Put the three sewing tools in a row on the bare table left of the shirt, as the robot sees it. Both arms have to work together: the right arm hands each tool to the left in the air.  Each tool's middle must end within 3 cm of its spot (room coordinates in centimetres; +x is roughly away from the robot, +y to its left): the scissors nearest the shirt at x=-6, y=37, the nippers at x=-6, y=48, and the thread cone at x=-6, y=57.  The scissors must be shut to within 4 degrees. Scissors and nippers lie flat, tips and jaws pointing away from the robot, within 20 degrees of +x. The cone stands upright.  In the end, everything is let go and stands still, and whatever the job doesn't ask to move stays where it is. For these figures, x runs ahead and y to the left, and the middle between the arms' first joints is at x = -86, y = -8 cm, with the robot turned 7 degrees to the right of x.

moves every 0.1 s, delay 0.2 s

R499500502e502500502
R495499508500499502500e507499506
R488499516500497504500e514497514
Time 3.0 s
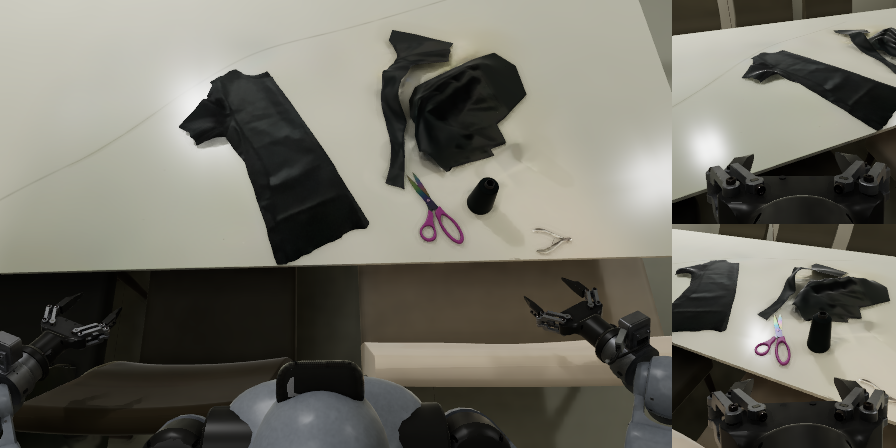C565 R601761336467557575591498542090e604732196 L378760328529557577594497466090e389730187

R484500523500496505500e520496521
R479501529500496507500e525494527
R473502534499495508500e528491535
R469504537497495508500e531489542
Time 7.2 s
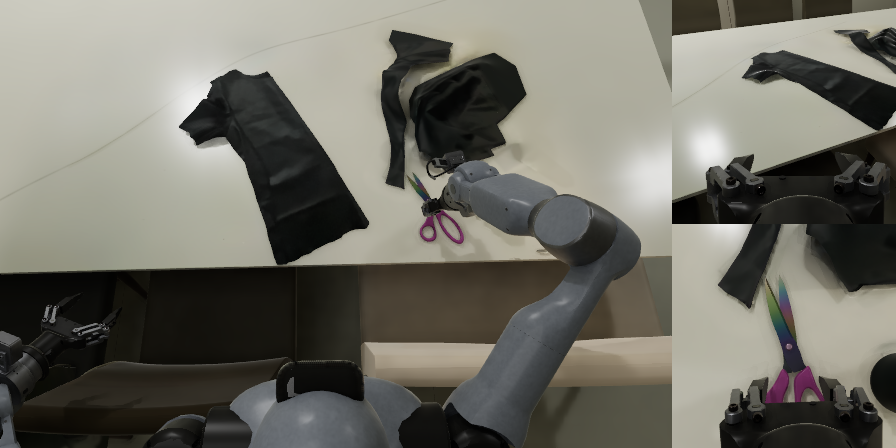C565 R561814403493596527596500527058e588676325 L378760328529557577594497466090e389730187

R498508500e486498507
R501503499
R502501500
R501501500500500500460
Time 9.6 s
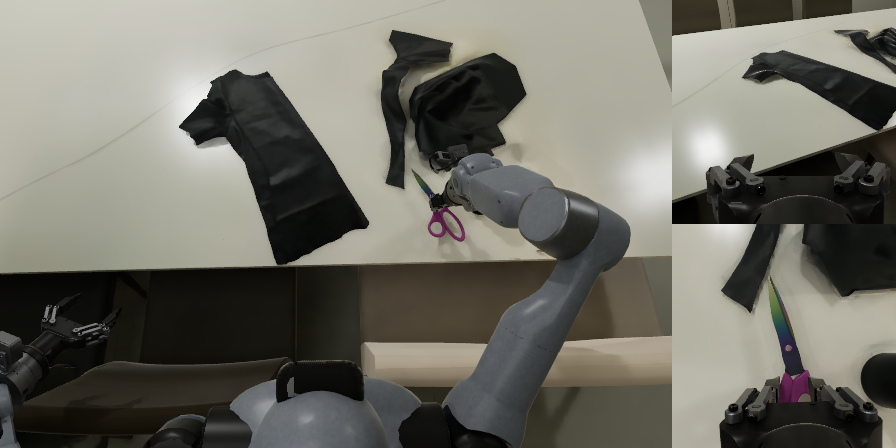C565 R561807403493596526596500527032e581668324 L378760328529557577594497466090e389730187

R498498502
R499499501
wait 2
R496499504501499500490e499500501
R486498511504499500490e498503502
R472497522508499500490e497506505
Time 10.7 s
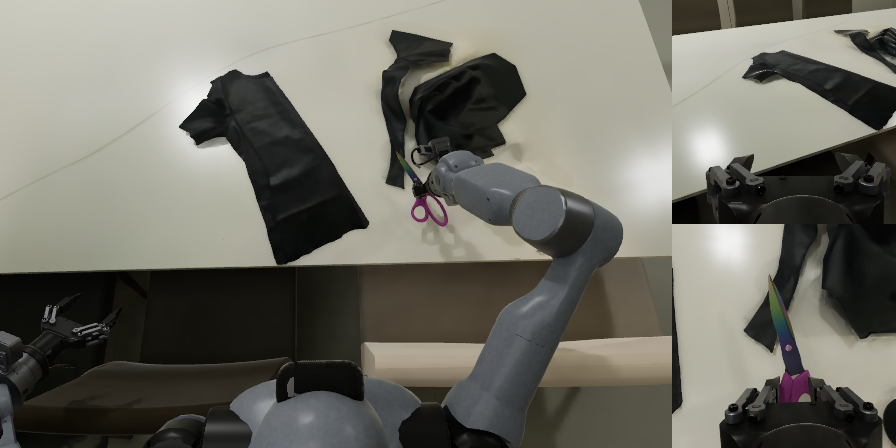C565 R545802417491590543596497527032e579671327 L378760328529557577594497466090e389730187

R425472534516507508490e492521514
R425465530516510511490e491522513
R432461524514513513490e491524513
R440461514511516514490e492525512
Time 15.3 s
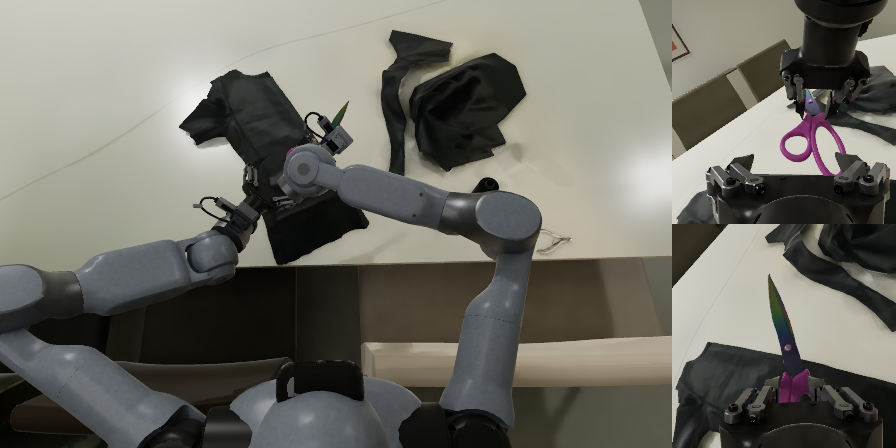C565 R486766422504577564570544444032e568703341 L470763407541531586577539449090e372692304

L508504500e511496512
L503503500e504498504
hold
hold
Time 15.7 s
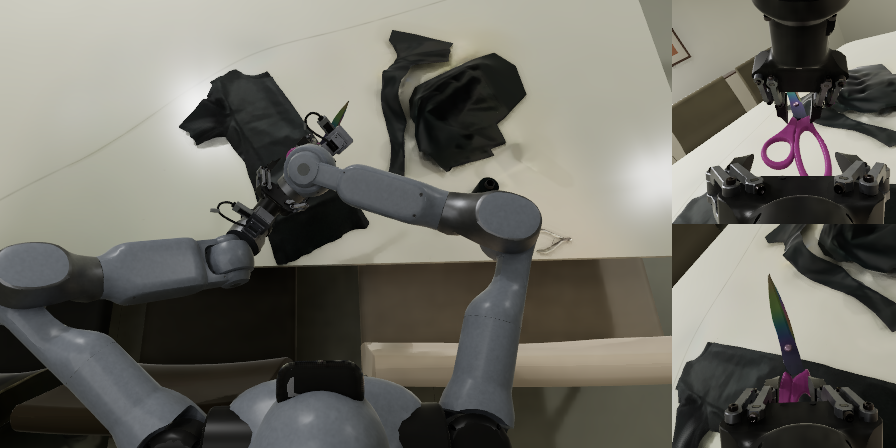C565 R486766422504577564570544444032e568703341 L474765408540530587577541451090e378689311

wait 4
L501501502500500500489
L502501504499500500489
L503501506499500500475
L505498508500500500480
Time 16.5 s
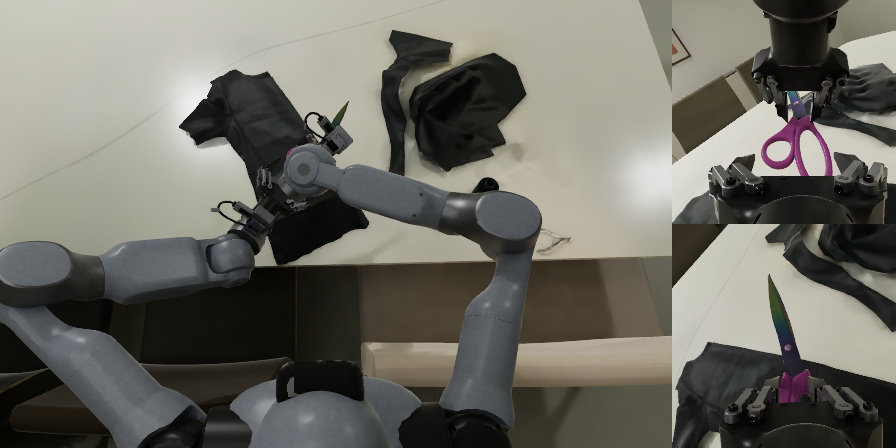C565 R486766422504577564570544444032e568703341 L474766408539531587577541450081e378689312

L504499505500500500487
L503500505500500500479
L503501505499500500481
L504500506499500499487
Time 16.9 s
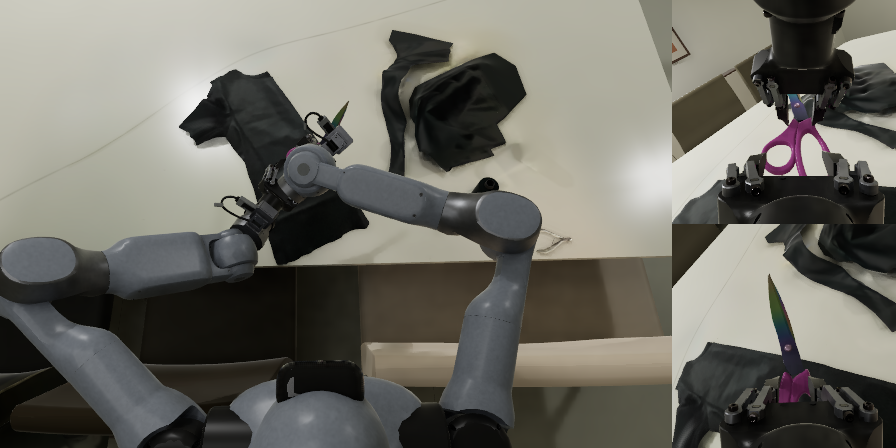C565 R486766422504577564570544444032e568703341 L475766411539531587577541451057e380689313

L503499504
L502501504500500500488
L502501504500501500488
L503501504500501500492
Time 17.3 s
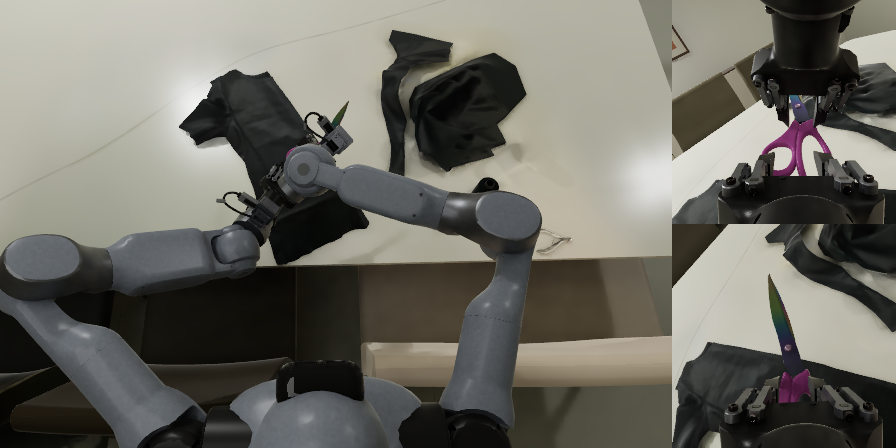C565 R486766422504577564570544444032e568703341 L476766413539532586577540450041e381689314

L502501504
L503501504
L502501504
L502502504
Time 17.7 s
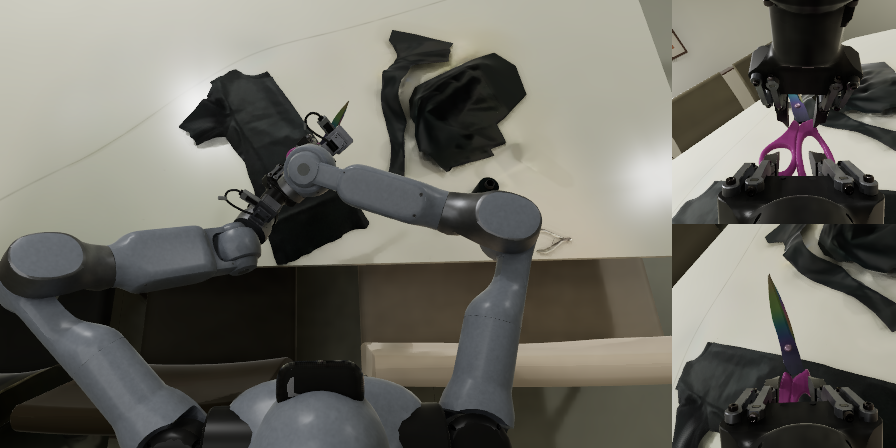C565 R486766422504577564570544444032e568703341 L477767414539532586577540450033e382690315

L502502504
L502502504
L502502504
L502503503
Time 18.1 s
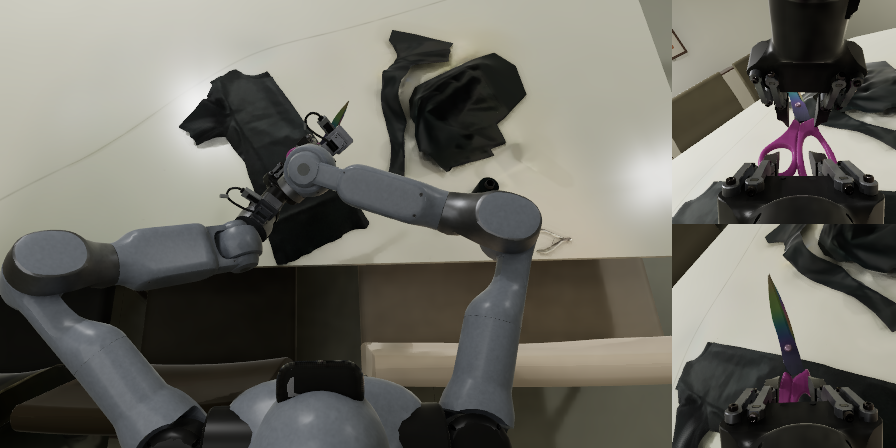C565 R486766422504577564570544444032e568703341 L477767416539532586577540450033e383690316

L502502502500500499467
L501500501500500499467
L501500500500500500479
L500499500500500500483
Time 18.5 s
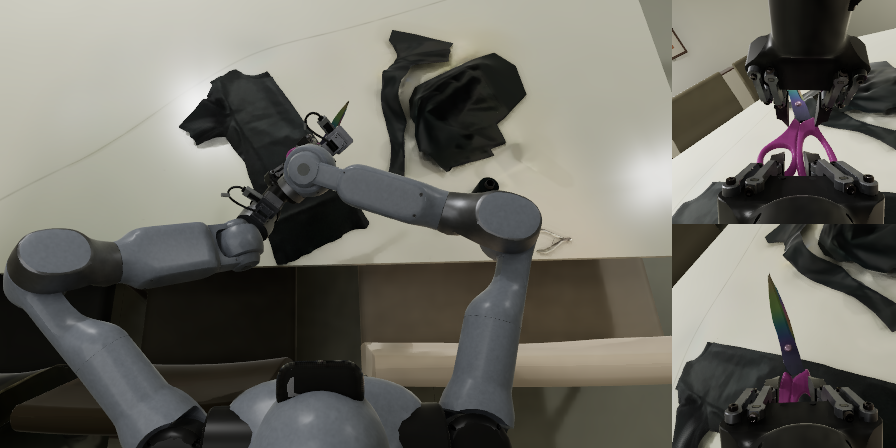C565 R486766422504577564570544444032e568703341 L477768417540532586577540450017e384691317

L500499500500500500483
L500499500500500500483
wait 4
R500500500500500500516
R500500500500500500516
R500500500500500500514
R500500500500500500505
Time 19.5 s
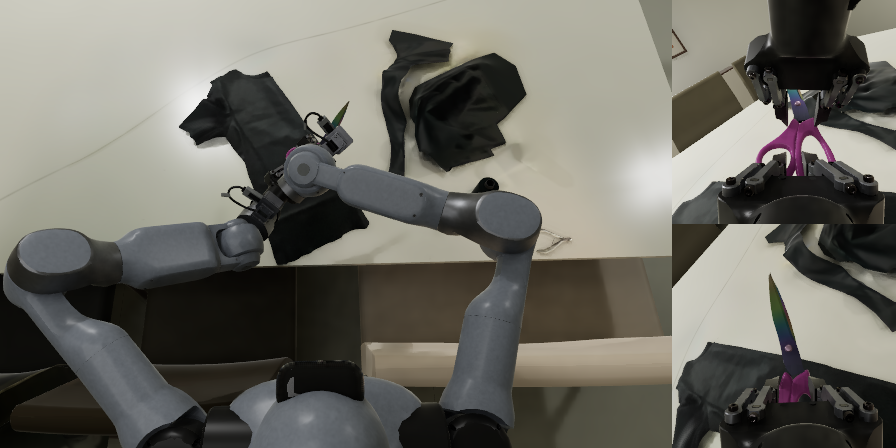C565 R486766422504577564570544444042e568703341 L477768417540532586577540450017e383691317

hold
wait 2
R501496499
R503492498
R503487497500500500517
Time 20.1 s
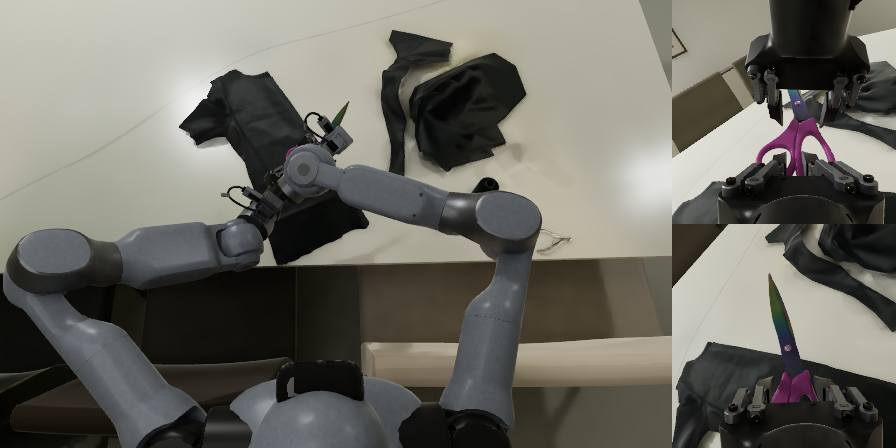C565 R486766422504577564570544444046e569703341 L477768417540532586577540450017e383691317

R503485496500499500517e505508499
R501489497500499500512e503513500
R500493496499500501529
R501490495499500500527
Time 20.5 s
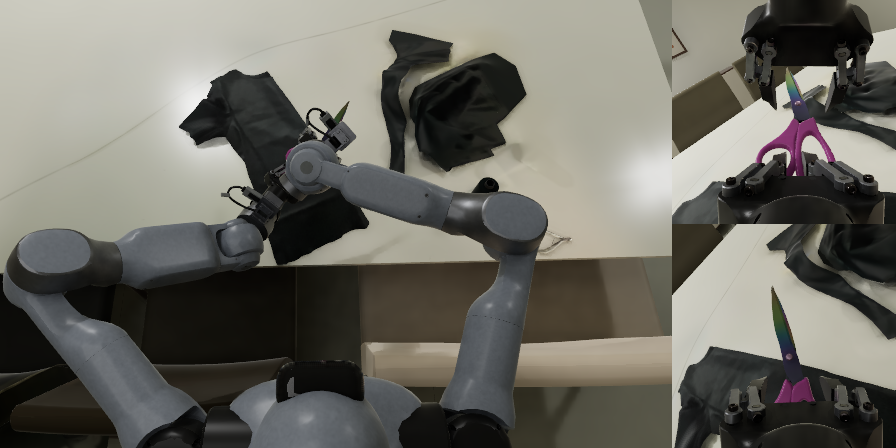C565 R488761421504576564570543444062e570703340 L477768417540532586577540450017e383691317

R501491497500499500519
R499495499501499501505
hold
hold
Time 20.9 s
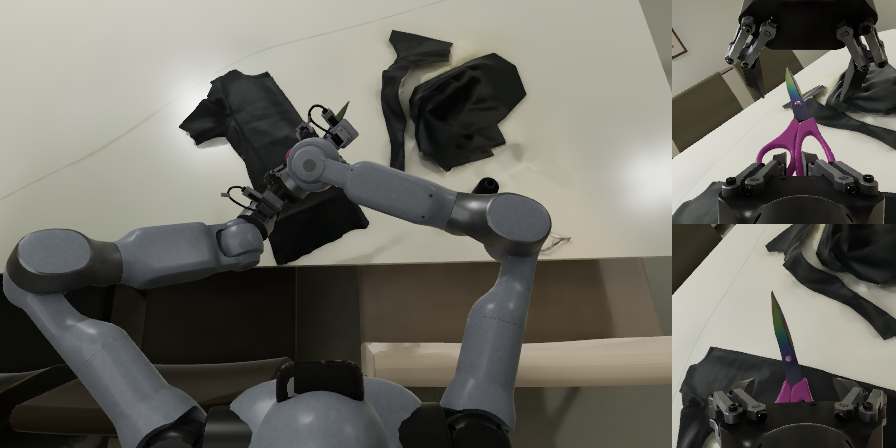C565 R489759420504577564571543444088e571704340 L477768417540532586577540450017e383691317

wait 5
L490504506499498499490e497504498
L460516522495491497490e488514492
L415534539489483495490e476528482
L371549544485476492490e468537471
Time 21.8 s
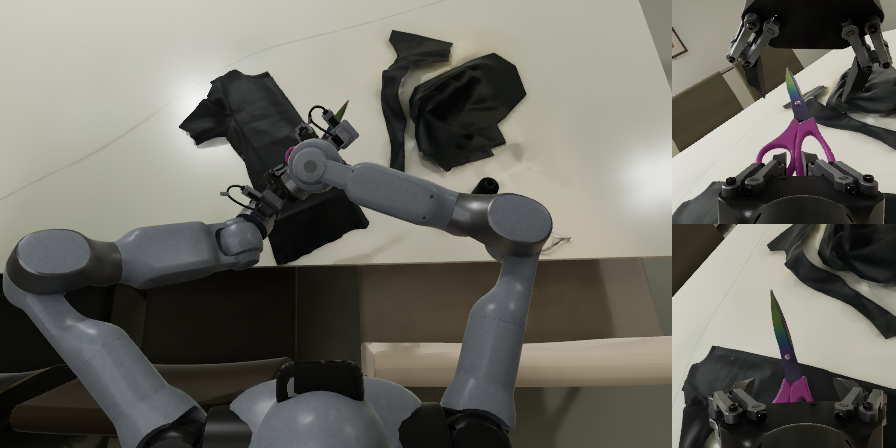C565 R488758420503576564570544444089e571704340 L473770420537534587580537452017e380694314

L335558535484470489490e465540461
L390538516491480494490e479525475
L381539500491480493490e481522471
L355546485488476487490e477524461
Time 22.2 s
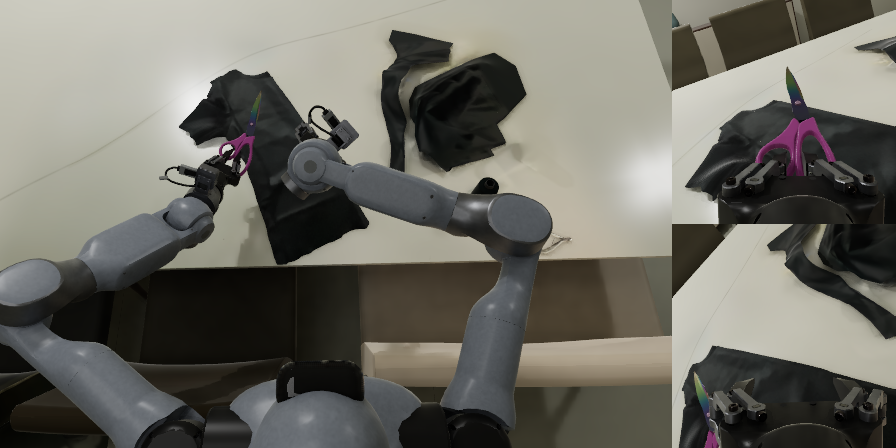C565 R488758420503576564570544444089e571704340 L420790434512548587595520476017e369706303

L373536484492479494490e482516468
L393527475494483494490e487512472
L406523470495485491490e489511473
L398520466495483496490e489507473
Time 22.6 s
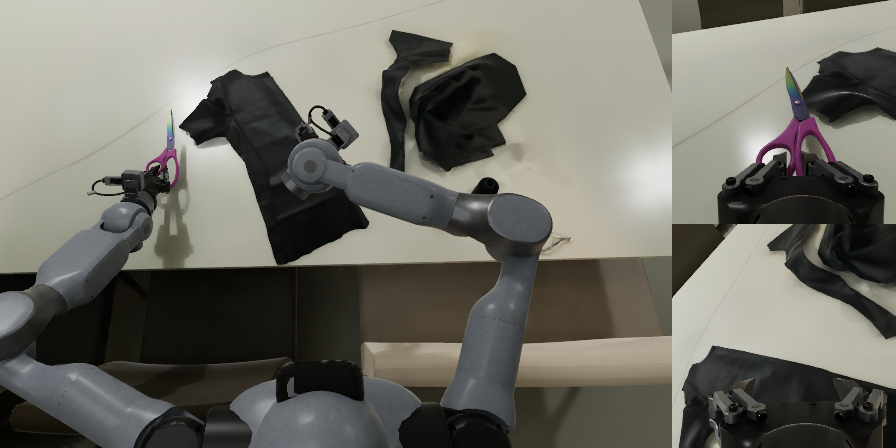C565 R488758420503576564570544444089e571704340 L380802431501558581600503497017e362712292

L457510483498493498490e496503489
L498501500
L501502499
L499503498
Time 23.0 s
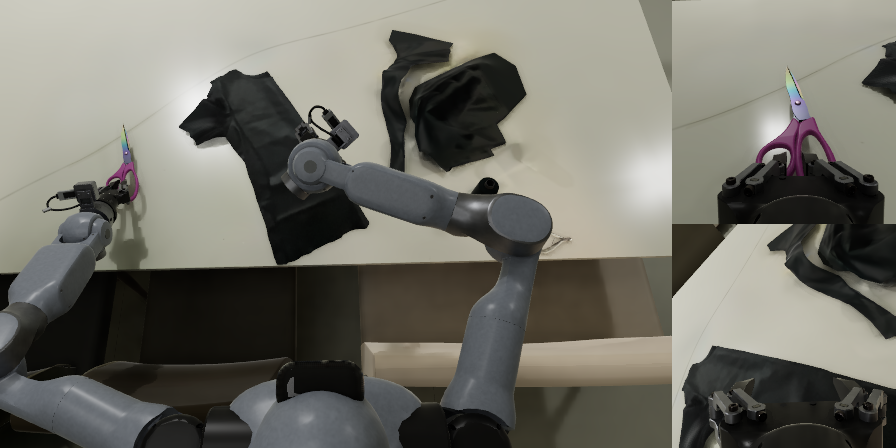C565 R488758420503576564570544444089e571704340 L354807423491561579599500511017e360714286

L499503498
L499502498
hold
hold
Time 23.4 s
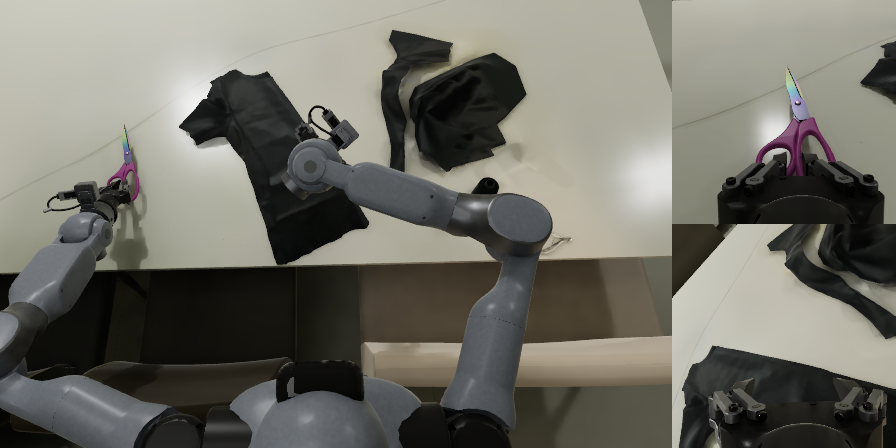C565 R488758420503576564570544444089e571704340 L354807423491561579599500511017e360715286

hold
L499504500
L500507500
L501508500
L502506500e503493509
L501506500e503491510
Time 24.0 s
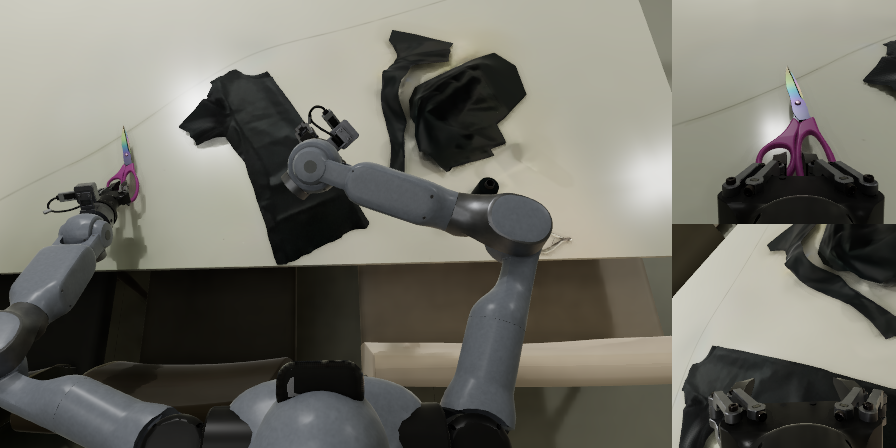C565 R488758420503576564570544444089e571704340 L354809423491561579599500511017e360715287

L500503501
L500504501
L500504501
L501506500
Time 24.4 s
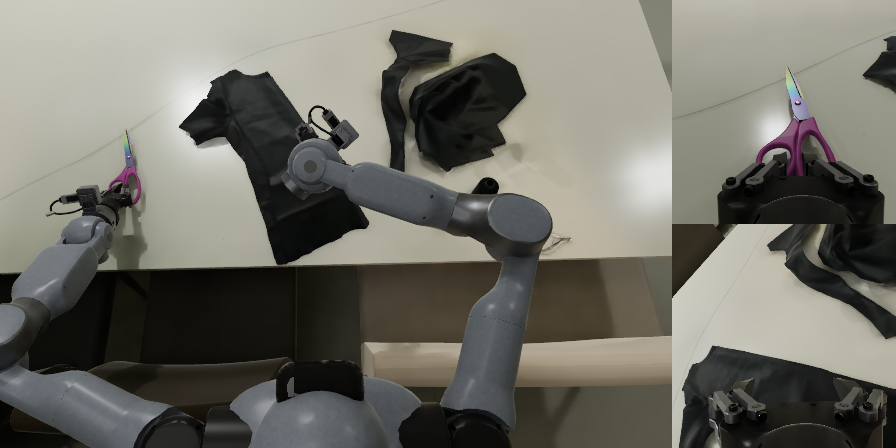C565 R488758420503576564570544444089e571704340 L354811423491561578599500512017e361713289

L501506500e503495508
L501506500e504494509
L501504501
L499502501
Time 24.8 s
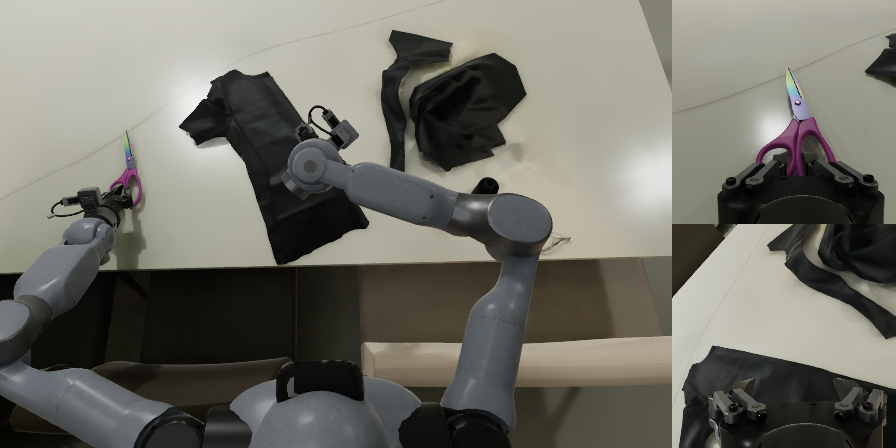C565 R488758420503576564570544444089e571704340 L354813423491562578599499511017e362713291

L500503501
L501505501
L501506500
L501504500e503495507
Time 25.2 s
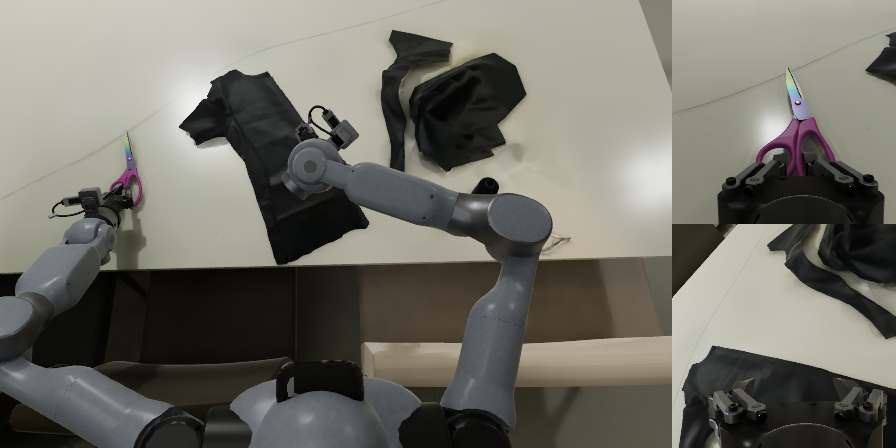C565 R488758420503576564570544444089e571704340 L354815423491561578599500512017e362712292

L501502500e503494506
hold
hold
hold
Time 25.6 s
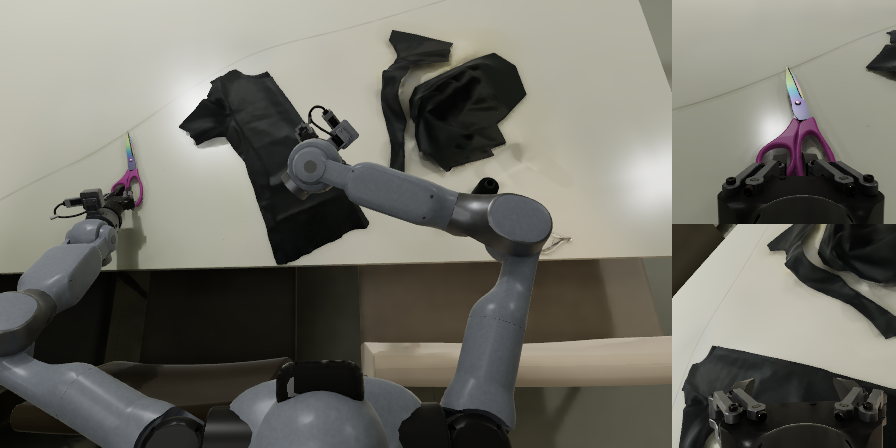C565 R488758420503576564570544444089e571704340 L354815423491561578599500512017e363711294

L501500500499500500514
L501500500499500500512
L501500500500500501510
hold
hold
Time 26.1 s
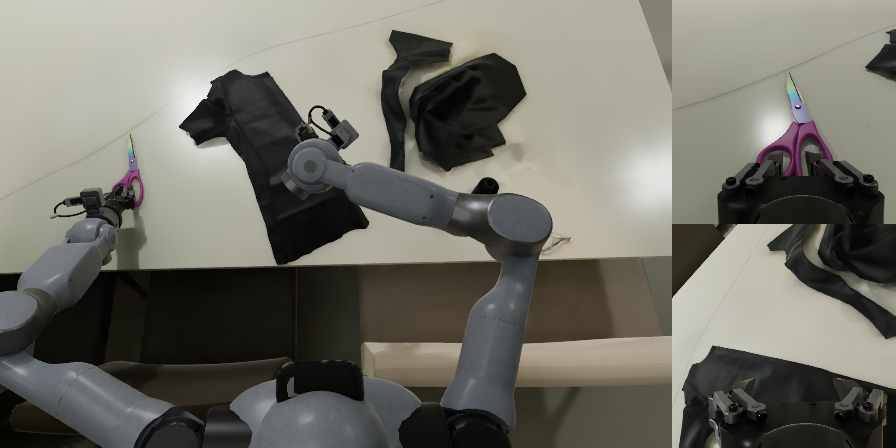C565 R488758420503576564570544444089e571704340 L354815423491561578599500512027e363711294

hold
hold
L500495498
L500489496
L499490497
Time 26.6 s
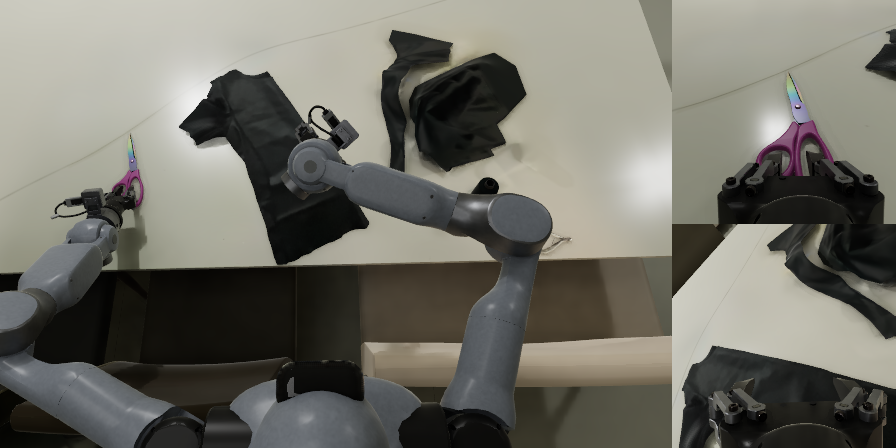C565 R488758420503576564570544444089e571704340 L354815423491562578599501511027e363711293

L500490497500500499523
L501488495500500500523
L499486496501500500516
L501487496500500499540
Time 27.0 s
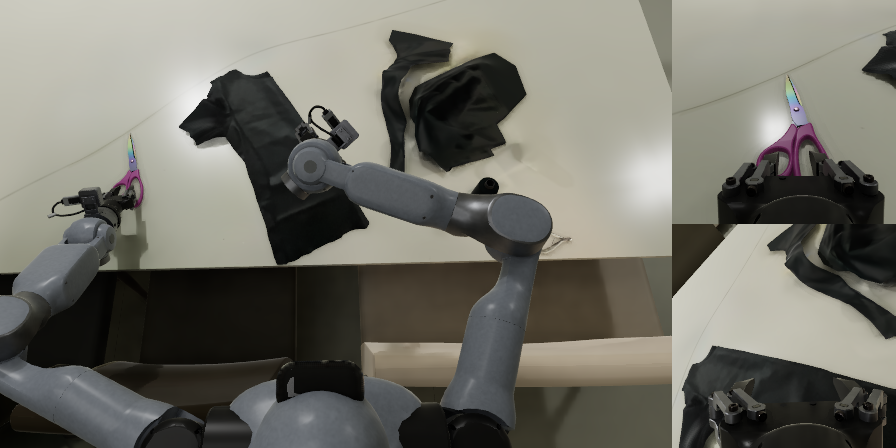C565 R488758420503576564570544444089e571704340 L354810421491562578599501511046e361709290

L500486495500500500540
L500490498501500500529
L500497499501500500511
hold
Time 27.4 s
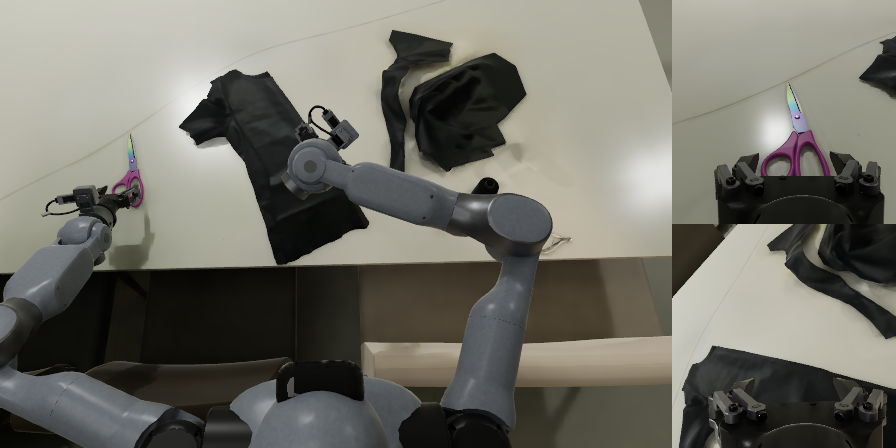C565 R488758420503576564570544444089e571704340 L354806420491562578599500511087e360707287

hold
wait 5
R513505503500501497500e504499499
R549517508499504492500e519496494
R595533510498508485500e539493486
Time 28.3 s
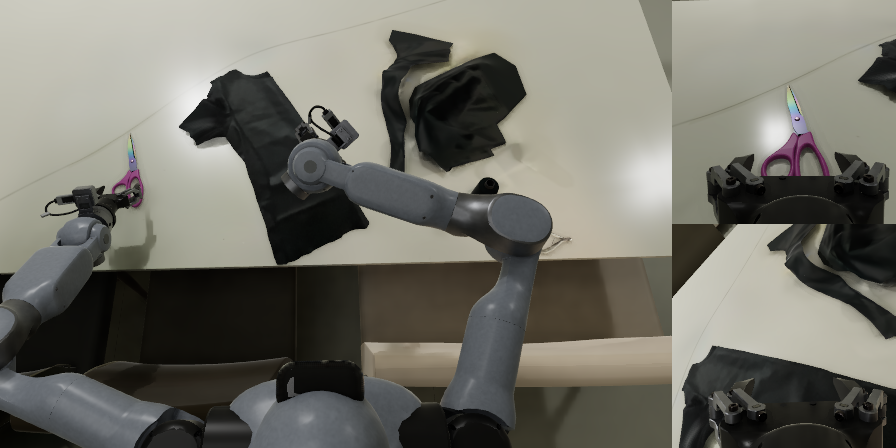C565 R490759420504576564571543444089e575703338 L354806420491561578599500511089e360707286

R633544505496512481500e553491477
R650550490493513479500e558491470
R653550474491512479500e557493465
R637546461490511483500e550495464
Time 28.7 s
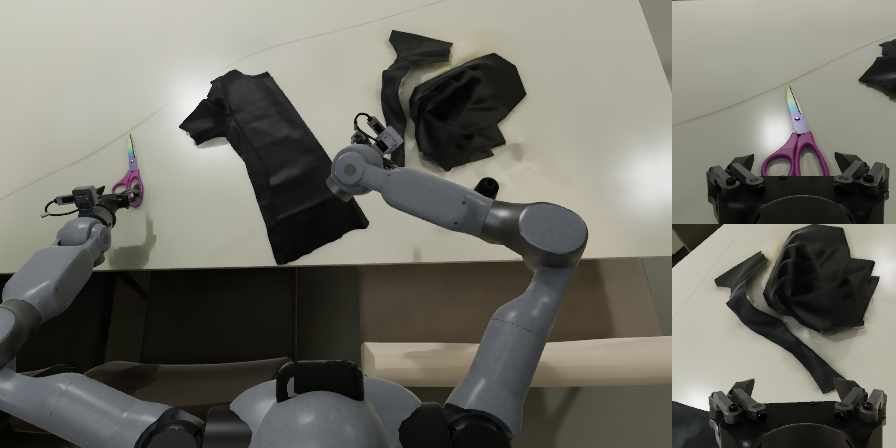C565 R539775421532576557569523431089e590701330 L354806419491561578599500511089e360707286

R607537458490509488500e539497468
R564522470493505492500e522498480
R524508487497502497500e507499493
R503501497
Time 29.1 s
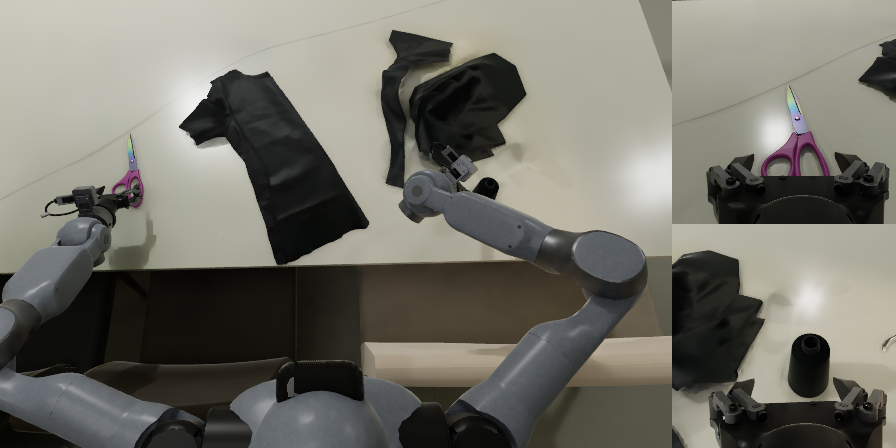C565 R583790405552574541562501421089e606700318 L354806419491561578599500511089e360707286

hold
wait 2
R504502504
R508504508
R509504506
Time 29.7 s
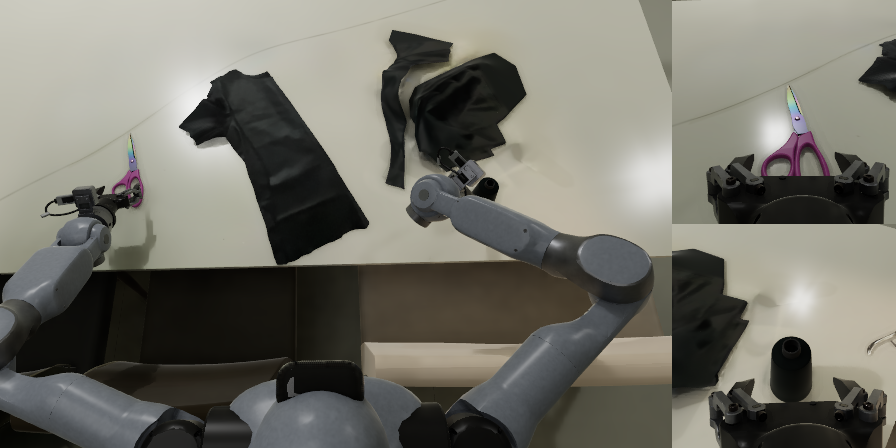C565 R584791405552575541562500421089e607700317 L354806419491561578599500511089e360707286

R509505505
R510507507
R512508508
R511507507
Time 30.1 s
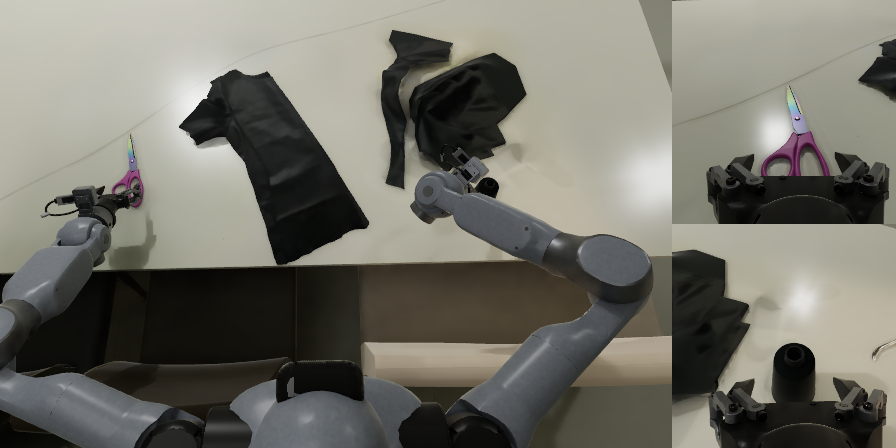C565 R587792408552575541562500422089e607701317 L354806419491561578599500511089e360707286

R510507505500501499487
R508508504500501499487
R506509505500500499490
R505507505
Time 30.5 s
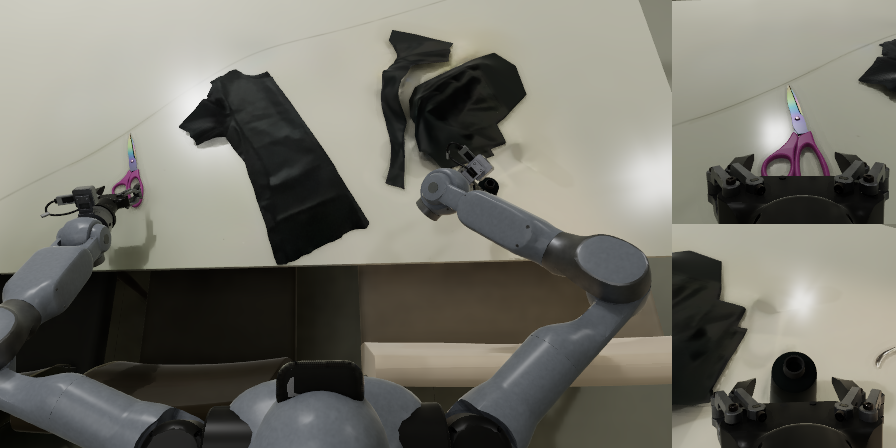C565 R591795410553574541561500421079e607702317 L354806419491561578599500511089e360707286

R506507504
R505506504
R503504502500500500460
R501501501500500500460
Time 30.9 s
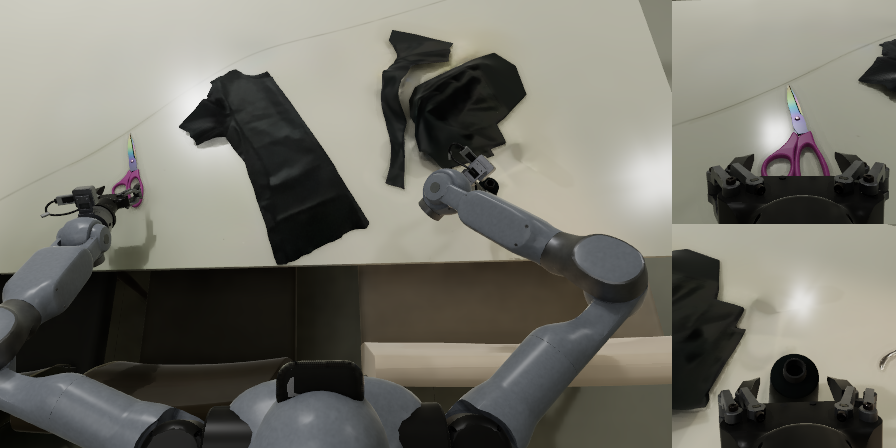C565 R592797411553574541561500421076e607703318 L354806419491561578599500511089e360707286

R501501501500500500460
R501501500500500500460
R501501500500500500460
R501501500500500500460
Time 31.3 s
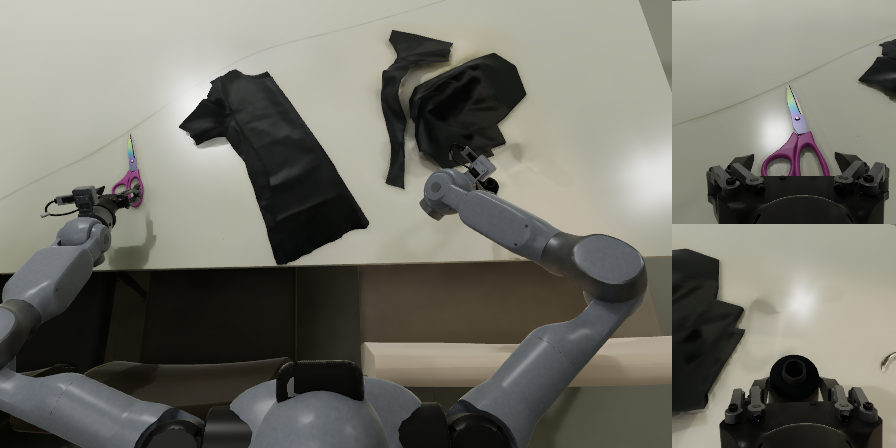C565 R592797411553574541562500421055e607703318 L354806419491561578599500511089e360707286

R501496500
R501491500
R500486500
R498483501
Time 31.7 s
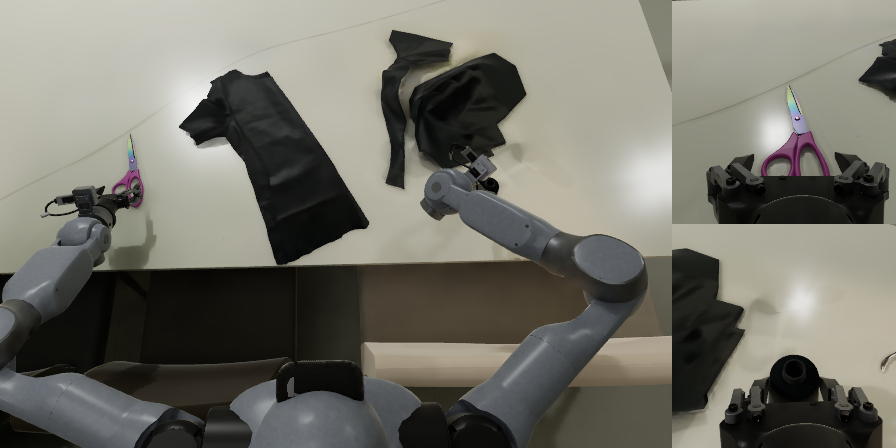C565 R593797411553574541562499421055e607703317 L354806419491561578599500511089e360707286

R498484501
R499490501
R499496501
R499498500
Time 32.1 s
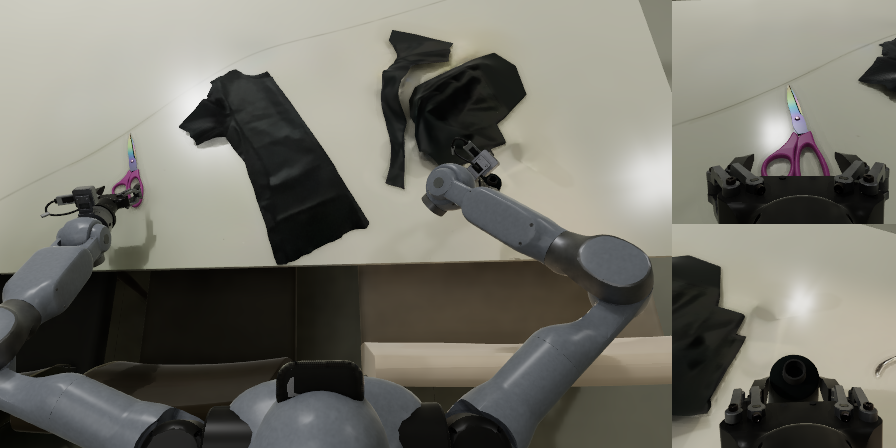C565 R593792411553574541562499421055e608701317 L354806419491561578599500511089e360707286

R499498500
R499498500
R499498500
R499498501
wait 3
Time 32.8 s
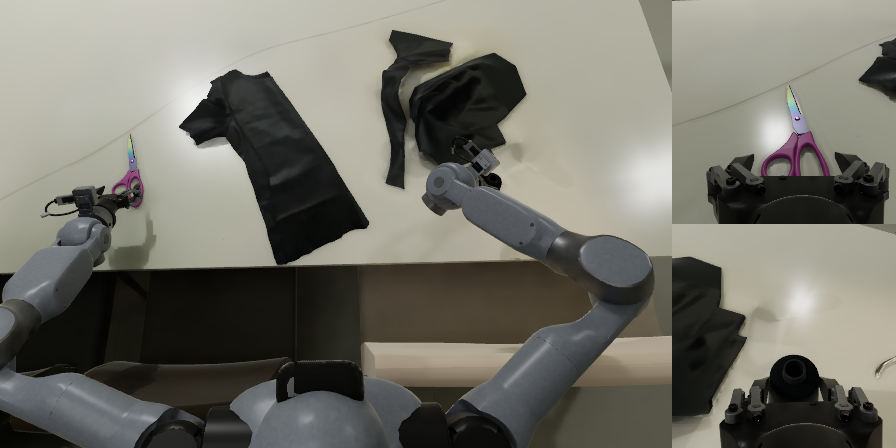C565 R593791411553574541562500421055e608701317 L354806419491561578599500511089e360707286

R498498504501499500490e499499501
R491494514503495500490e498498502
R481488528505489499490e495496504
R471482539507483499490e493495506
R459476547509479499490e491493507
R448471549510475498490e489491509
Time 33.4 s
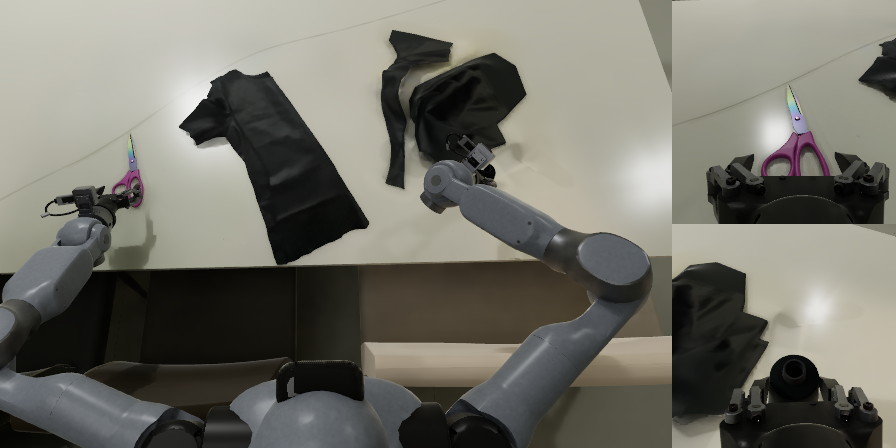C565 R585787422546571554573504432055e606699318 L354806419491561578599500511089e360707286

R436468548510471498490e487489510
R427467543509469498490e486488509
R419467534508468497490e484487510
R412469523506466497490e483486510
